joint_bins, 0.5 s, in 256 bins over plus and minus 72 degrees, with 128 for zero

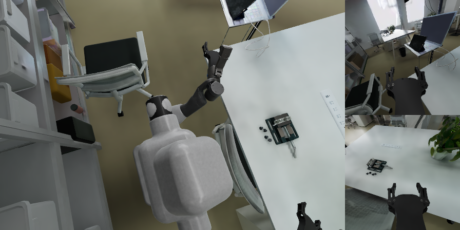R joints -7 61 19 -123 76 58 -10, 466 -312 233, 78 25 -57, 30 -96 -1, 72. L joints 4 1 -9 -130 -3 51 60, 342 506 242, 35 92 -16, 90 -38 -22, 72. Camera -4 39 1041, 7 23 -97, 96 -28 0

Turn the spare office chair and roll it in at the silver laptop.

128 128 128 128 128 128 128 255 112 127 97 133 128 128 139 255
